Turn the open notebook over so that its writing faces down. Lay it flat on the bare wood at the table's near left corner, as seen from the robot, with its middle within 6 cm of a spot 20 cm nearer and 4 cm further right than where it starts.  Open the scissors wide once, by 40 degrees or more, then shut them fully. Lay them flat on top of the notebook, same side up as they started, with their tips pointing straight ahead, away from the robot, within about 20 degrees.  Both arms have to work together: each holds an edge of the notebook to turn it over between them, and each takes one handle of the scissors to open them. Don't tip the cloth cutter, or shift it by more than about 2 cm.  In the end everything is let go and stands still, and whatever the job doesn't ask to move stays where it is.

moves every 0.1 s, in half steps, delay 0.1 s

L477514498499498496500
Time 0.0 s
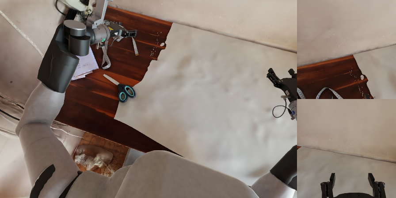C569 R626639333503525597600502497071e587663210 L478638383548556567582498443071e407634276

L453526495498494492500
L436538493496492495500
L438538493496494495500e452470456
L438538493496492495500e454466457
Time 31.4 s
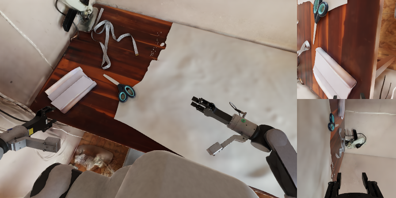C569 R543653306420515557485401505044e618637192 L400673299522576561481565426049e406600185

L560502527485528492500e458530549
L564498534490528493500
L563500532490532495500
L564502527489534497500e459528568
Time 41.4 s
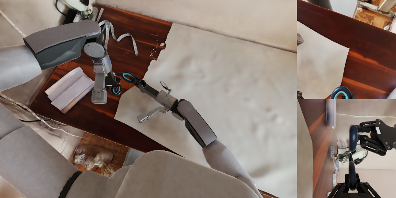C569 R479669339419501558499400499012e576660233 L460671324502599485400502496015e404576284

R498498484501522502490 L517500501500478500490
R497500482501520502490e496514466 L515500500500480500490
R499500488501512502490e503506480 L508502500498488501490
R497500490500512500490 L509502502498488501490
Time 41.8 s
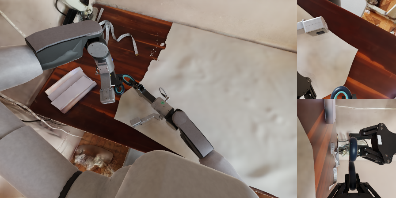C569 R478669336427500568499400499012e575663226 L463671325505599485402502482015e404575285

R497500488500516500490 L509502504500484500490
R494500487499514502490 L509502502500484500490
R495500489499512502490 L507500502498488501490
R496500493500512500490 L505500505498488501490
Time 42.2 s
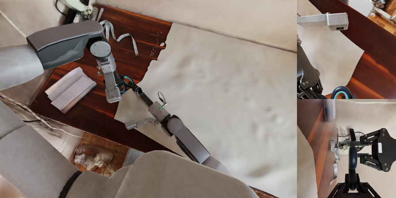C569 R478669334434500575499400499012e574665222 L465671325507599485404502473016e405575285

R496500495 L503502503500492500490
R495500495e505498503
R495498495499498502523e506498507
R495496497501498502523 L502498501
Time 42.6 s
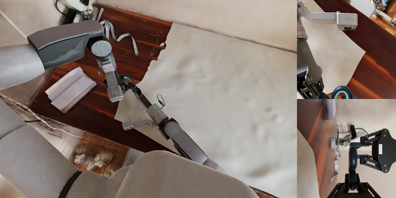C569 R478669333437500578499400500014e573665221 L465671326506599485405501469016e405575286

R498498499502500499518 L504498501
L504498499
hold
hold
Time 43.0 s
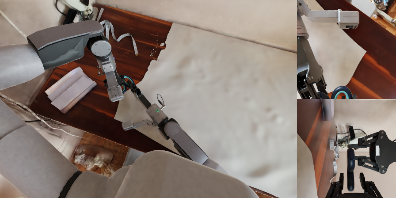C569 R477668333437499578500400499034e574665220 L466671326507599485405502468016e405575286

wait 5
R517500479500500500506
R534498457500500500506
R543500448 L479500523512512505490
R544496450 L458498543523522508490
R543492452 L451496545523526508490
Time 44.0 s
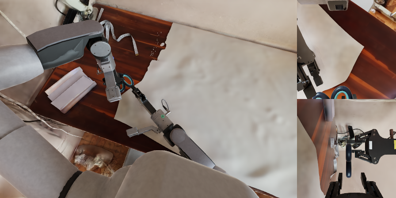C569 R483667325437499577500400499039e580665214 L463671329504600491403501474016e404575285

R541488453 L450496543521526507490
R539486454 L448498542518528505490
R539484454 L445500539516530506490
R525492472 L441502535512532507490
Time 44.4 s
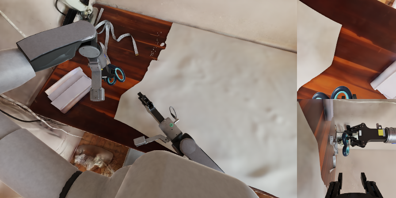C569 R491664316437499578500400499039e587663206 L452670339498600507400498496016e400578281

R510500491 L440502532510534505490
L437502528505534505490
L438504522503534503490
L434506517501534504490
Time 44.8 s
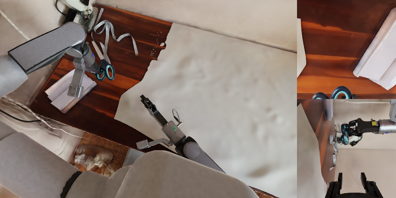C569 R493664314437499578500400499039e590662203 L439670345496599515403493523016e396582276

L434508509497534505490
L432508503495532504490
L423502499496536507490
L415502493494538508490
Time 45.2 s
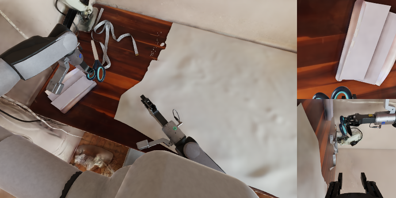C569 R493664313437499578500400499039e590662203 L428672348498599515412491546016e394582274

L414506483490538507490e502462487
L413508471487536506490e509448489
L412504467486530508490
L424502466488522508490
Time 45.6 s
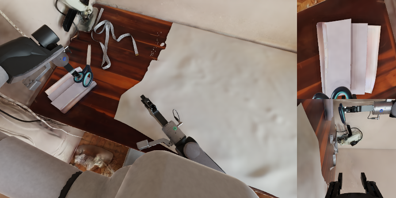C569 R493664313437499578500400499039e590662203 L414674344498600509427493568015e394575271

L433504463490518509490
L440504457488514508490
L445504453488512508490
L448504455488506508490e496490485
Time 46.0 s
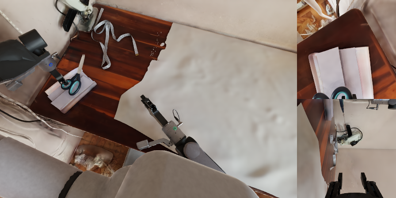C569 R493664313437499578500400499039e590662203 L401675335494600500437496578015e395570269

L460506455490504507490e496494485
L475506472495502504490
L479510477495502504490
L480512481495502504490
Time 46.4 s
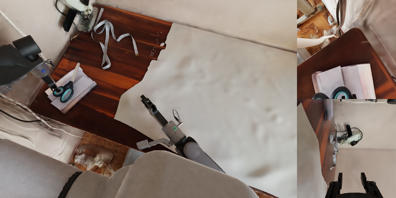C569 R493664313437499578500400499039e590662203 L394676328490599494440499580015e395568267

L484514482
L488510489
L495510495
L495514497
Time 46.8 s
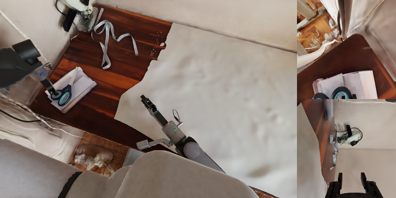C569 R493664313437499578500400499039e590662203 L392679325490599492440500580015e395568267

L495516497499502502490
L495516497
L496516499
L495514497
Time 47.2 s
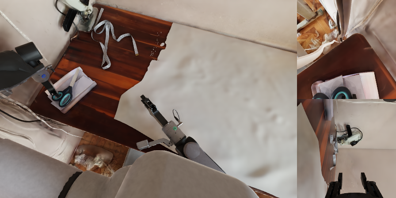C569 R493664313437499578500400499039e590662203 L392681324489599492441500581015e394570267

L496508499
L496504499
L496502499
hold
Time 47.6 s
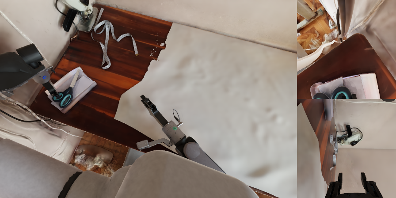C569 R493664313437499578500400499039e590662203 L391683324489599492441500581015e394571267

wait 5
L500500500500498500514
L500500500500498500510
L501500502500500500507
hold
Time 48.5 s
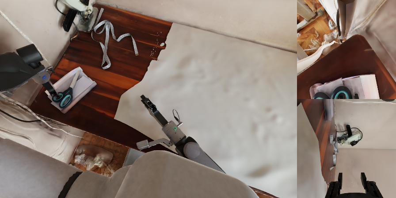C569 R493664313437499578500400499039e590662203 L391683324488599492440500580024e394571267

hold
hold
L502484499
L502468499
L508454506500500500515
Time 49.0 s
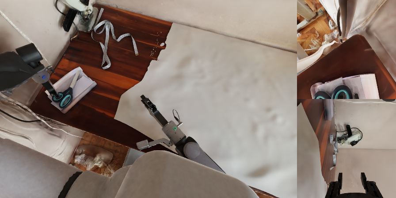C569 R493664313437499578500400499039e590662203 L391681324489599492440500580024e394570267

L515452508500500500515
L522450512500500500510
L529448515
L537450519
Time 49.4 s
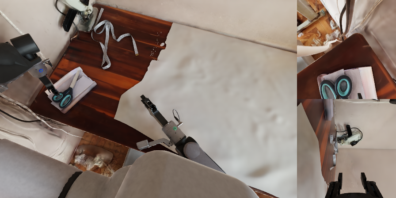C569 R493664313437499578500400499039e590662203 L394672325489599491440501580039e397564267

L541454520
L543458519e505492505
L543458519e506494507
L530476512
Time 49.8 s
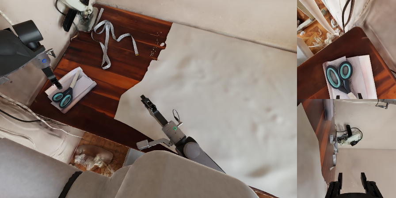C569 R493664313437499578500400499039e590662203 L402662329489599491440500580039e399561267

L509494504
hold
hold
hold
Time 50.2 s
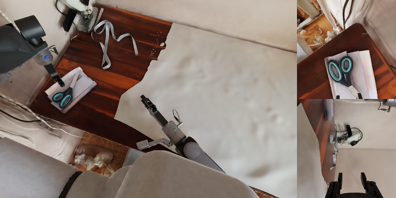C569 R493664313437499578500400499039e590662203 L405661330489599491440500580039e399561268

hold
hold
hold
hold
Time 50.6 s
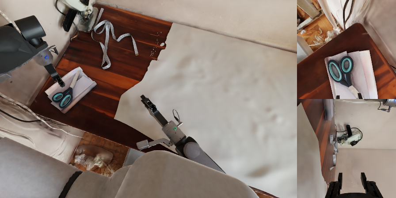C569 R493664313437499578500400499039e590662203 L405661330489599491440500580039e399561268

hold
hold
hold
hold
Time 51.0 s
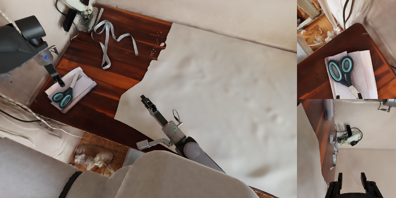C569 R493664313437499578500400499039e590662203 L405661330489599491440500580039e399561268

hold
hold
hold
hold
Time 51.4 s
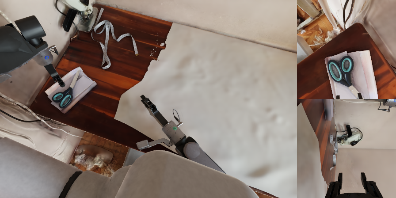C569 R493664313437499578500400499039e590662203 L405661330489599491440500580039e399561268

done
